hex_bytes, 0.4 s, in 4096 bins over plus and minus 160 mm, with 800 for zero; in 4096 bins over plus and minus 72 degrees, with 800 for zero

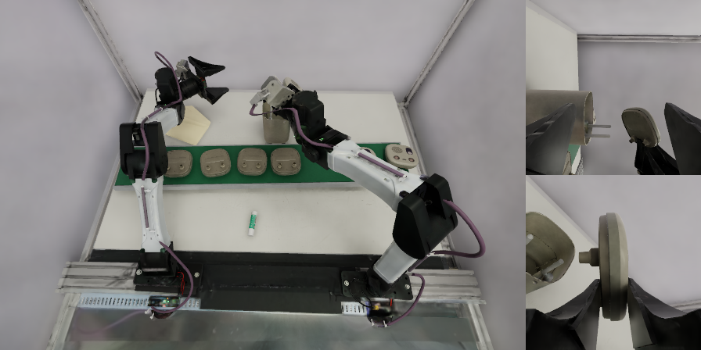R 94 560 583, -18 17 97, 63 -74 24, 23. L -146 634 749, 76 1 65, 0 -100 3, 88. Camera 844, -1 87 50, 100 1 0

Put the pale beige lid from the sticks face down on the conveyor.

6168895CC725712C68DFA800800800800800800000
